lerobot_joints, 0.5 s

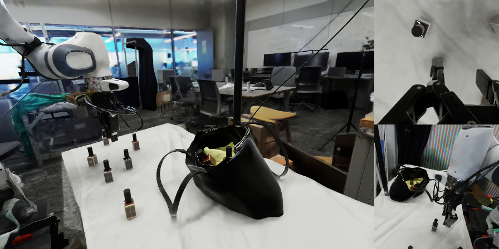R joints -42 -7 70 -138 7 137 14, 431 228 134, 2 -2 -100, -15 99 -2, 47. Camera 322 -469 389, 50 80 -32, 84 -55 -5
{"j1.pos": -42.0, "j2.pos": -6.6, "j3.pos": 70.5, "j4.pos": -138.2, "j5.pos": 7.2, "j6.pos": 137.4, "j7.pos": 13.7, "grip.pos": 54}

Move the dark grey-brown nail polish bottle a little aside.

{"j1.pos": -45.2, "j2.pos": 3.6, "j3.pos": 69.7, "j4.pos": -134.5, "j5.pos": -4.0, "j6.pos": 136.8, "j7.pos": 16.5, "grip.pos": 53}
